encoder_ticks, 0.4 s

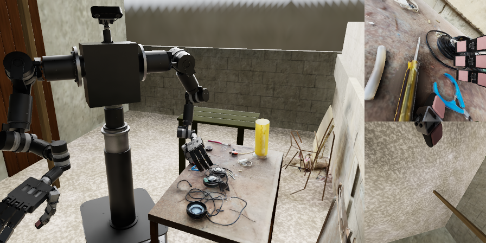R joints 122 -79 -126 -69 -63 63 65, 624 -490 145, 77 13 -62, 14 -99 -4, 117, tips -37 84 167, 68 210 227, 66 239 203, 65 257 170. L joints 98 57 144 57 140 -67 38, 272 476 14, 31 -66 -68, -93 -34 -10, 73, tips -25 -97 158, -8 -175 183, -18 -196 157, -18 -213 128. Torso joints 107. Base. Camera 1668 -318 906, -85 41 -34, 43 90 0
3438,1147,617,1259,1329,2766,2789,117,-37,84,167,68,210,227,66,239,203,65,257,170,3163,2700,3692,2694,3642,1283,2476,73,-25,-97,158,-8,-175,183,-18,-196,157,-18,-213,128,107,0,0,2048

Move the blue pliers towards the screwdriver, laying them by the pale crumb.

3438,1147,617,1259,1329,2766,2789,117,-37,84,167,68,210,227,66,239,203,65,257,170,3167,2699,3691,2699,3642,1284,2478,75,-25,-97,158,-8,-177,184,-17,-197,158,-17,-215,129,107,0,0,2048
